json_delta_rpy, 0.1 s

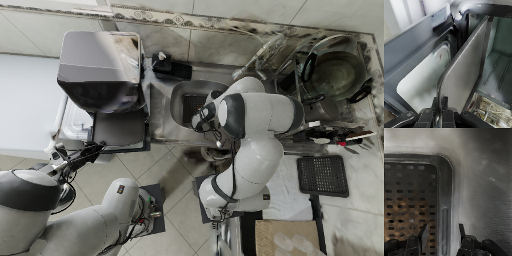R 398 -241 -69, -8 3 -100, -99 14 8, 49. L 311 330 111, 54 -66 -52, 56 -18 81, 10. Camera 97 -13 1014, 25 -12 -96, -16 -98 8

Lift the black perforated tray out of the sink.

{"right": {"position": {"x": -0.2, "y": 0.0, "z": -3.8}}, "left": {"position": {"x": 8.5, "y": -0.8, "z": -0.6}, "grip": 0.00}}
